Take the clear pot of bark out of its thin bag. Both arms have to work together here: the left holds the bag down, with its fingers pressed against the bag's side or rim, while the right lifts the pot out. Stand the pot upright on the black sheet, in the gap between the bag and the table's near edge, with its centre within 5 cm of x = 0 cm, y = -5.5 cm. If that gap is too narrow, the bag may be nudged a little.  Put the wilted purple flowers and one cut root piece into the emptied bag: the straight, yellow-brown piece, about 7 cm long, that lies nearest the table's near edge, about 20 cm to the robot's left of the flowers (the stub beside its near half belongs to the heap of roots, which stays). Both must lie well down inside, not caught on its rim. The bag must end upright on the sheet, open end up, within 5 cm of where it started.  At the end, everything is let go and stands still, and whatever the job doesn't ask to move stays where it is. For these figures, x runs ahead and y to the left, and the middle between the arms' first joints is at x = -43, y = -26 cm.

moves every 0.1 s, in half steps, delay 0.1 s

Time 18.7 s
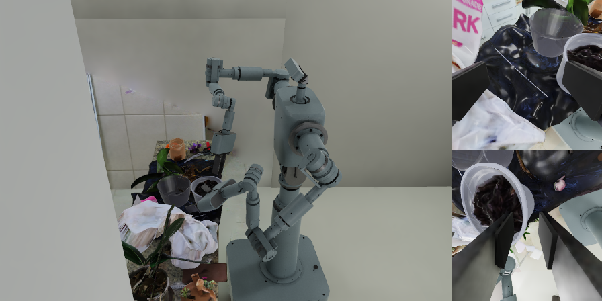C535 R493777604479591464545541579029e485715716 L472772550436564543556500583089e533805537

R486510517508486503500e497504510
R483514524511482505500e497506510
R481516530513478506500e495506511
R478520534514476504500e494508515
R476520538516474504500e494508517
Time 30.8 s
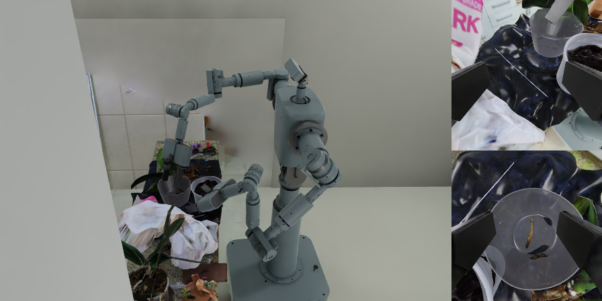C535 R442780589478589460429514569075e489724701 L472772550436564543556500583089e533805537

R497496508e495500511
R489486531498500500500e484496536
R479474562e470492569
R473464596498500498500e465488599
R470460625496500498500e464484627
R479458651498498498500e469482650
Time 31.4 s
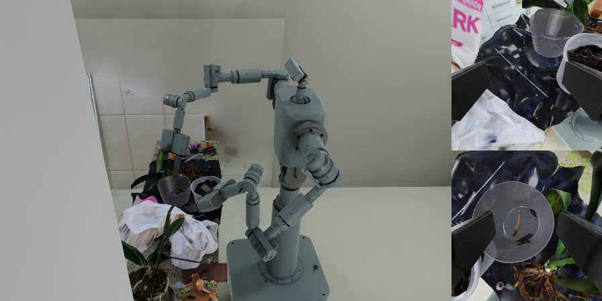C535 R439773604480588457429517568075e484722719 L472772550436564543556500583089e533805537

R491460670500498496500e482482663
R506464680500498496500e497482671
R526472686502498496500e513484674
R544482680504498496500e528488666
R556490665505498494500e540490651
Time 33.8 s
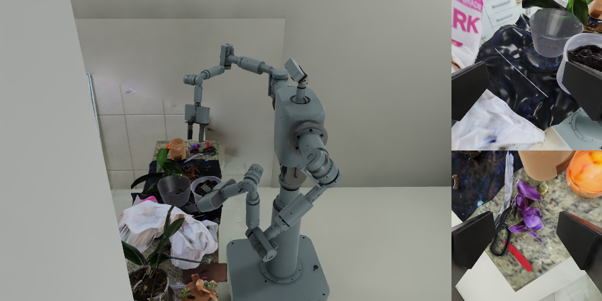C535 R461793696492592461424520562075e502730806 L472772550436564543556500583089e533805537

R497520488
R497520488500502500500
R497520490
R499520492
R499520492
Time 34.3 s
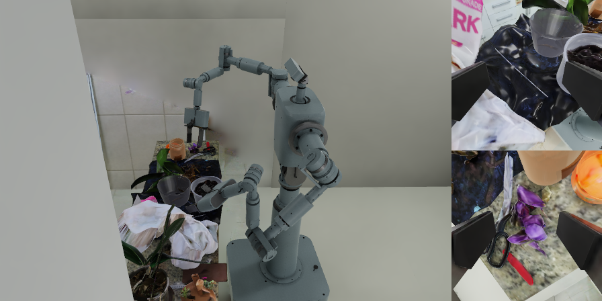C535 R460797693491592461424519562075e500731804 L472772550436564543556500583089e533805537

R499520492
R499518492
R499514494
R500510496
R500508498
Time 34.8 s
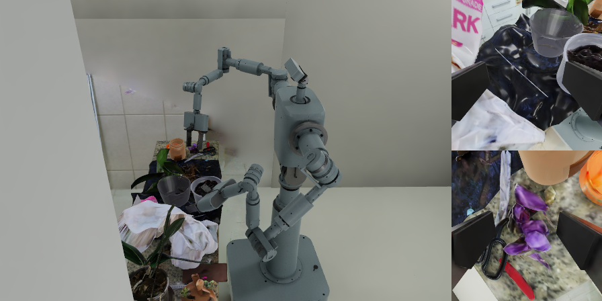C535 R459801691491592461424519562075e499733803 L472772550436564543556500583089e533805537

R500504498500500500460
R500502500500500500460
R500500500500500500460
R500500500500500500460
R500500500500500500460
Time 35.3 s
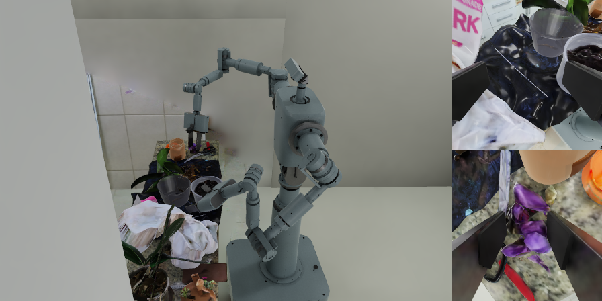C535 R459802691491592461424519562048e498733802 L472772550436564543556500583089e533805537

R500500500500500500460
R500494500
R500488500
R500480500
R500474500
R498472500
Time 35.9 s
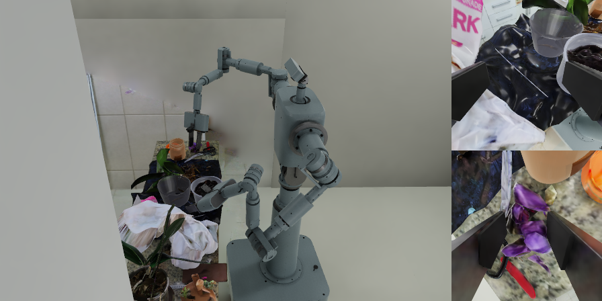C535 R460801691492592461424520562048e498733802 L472772550436564543556500583089e533805537

R498472500
R500472498
R500472498
R498472500
R498480500
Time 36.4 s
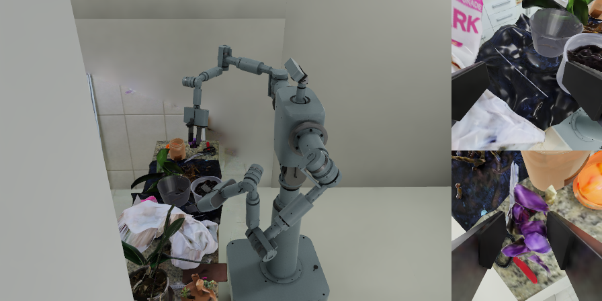C535 R460794691492592461424520562048e498730802 L472772550436564543556500583089e533805537

R500480500
R500474500
R498470500
R500472498
R500472498
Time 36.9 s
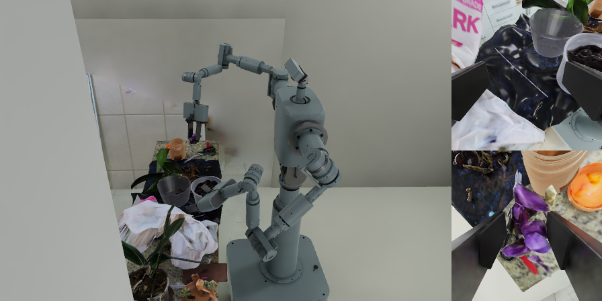C535 R460786691492592461424520562048e498727802 L472772550436564543556500583089e533805537

R500472500
R498472500
R498480500
R500480500
R500474500
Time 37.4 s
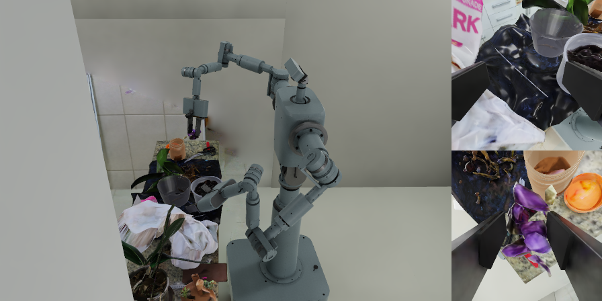C535 R460780691492592461424520562048e498724801 L472772550436564543556500583089e533805537

R500470498
R500472498
R498472500
R498472500
R500472498
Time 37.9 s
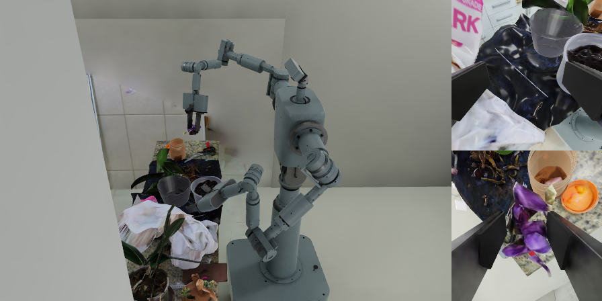C535 R460772691492592461424520563048e498721800 L472772550436564543556500583089e533805537

R500480498
R500492500
hold
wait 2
R495498493e495498493
R481494474500500502490e483496476
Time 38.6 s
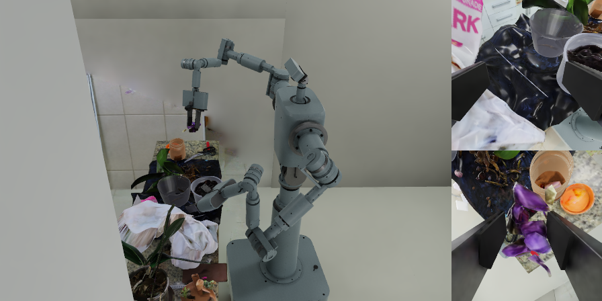C535 R460769691492592461424520563048e497719798 L472772550436564543556500583089e533805537

R464492448498498504490e469496450
R450490420e458496427
R443490397498498502490e448494402
R442490373496496504490e449496382
R448494355498494504490e453498364
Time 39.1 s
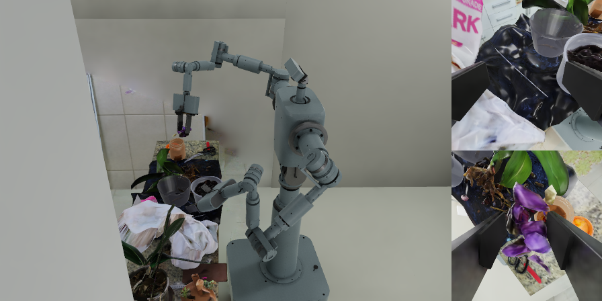C535 R447766671490591459424519562048e488717780 L472772550436564543556500583089e533805537

R455500346e460498351
R468508333498496502490e473500340
R482514335e487502342
R498520339502496502490e502502337
R511526346504494502490e516504341
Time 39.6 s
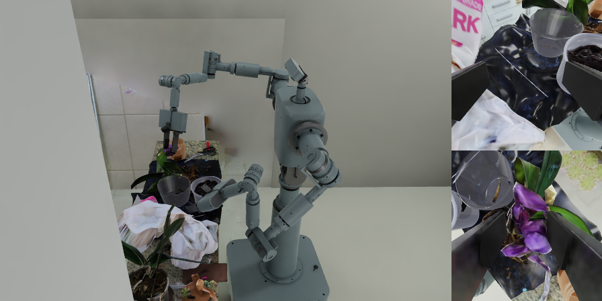C535 R437766634489590457422518559048e480717745 L472772550436564543556500583089e533805537

R528530354504494500490e527506350
R534532375e534506371
R538532392504496500490e538506390
R535528419504496500490e536506409
R533522439e529506437
